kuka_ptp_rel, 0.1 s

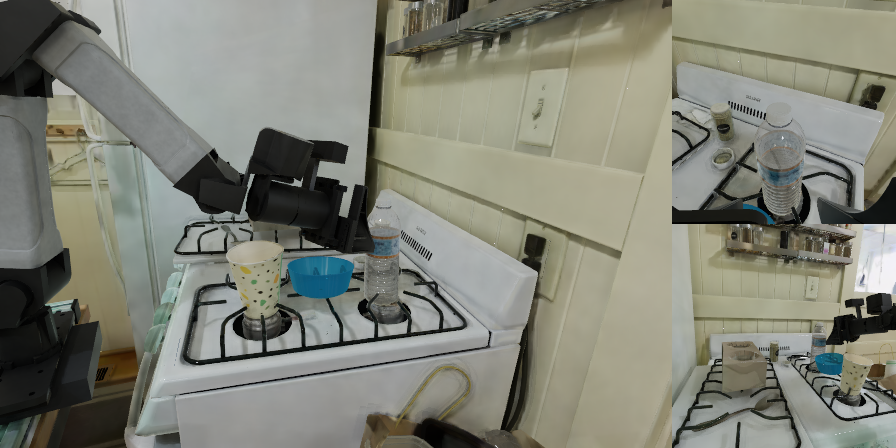R joints -16 95 48 29 -27 -12, 460 -62 152, 94 20 -28, 22 -97 6, 73. Camera 175 -539 367, 44 84 -31, 89 -45 4

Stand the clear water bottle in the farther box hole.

PTP_REL {A1 0.71, A2 2.09, A3 1.69, A4 0.41, A5 0.65, A6 0.43}
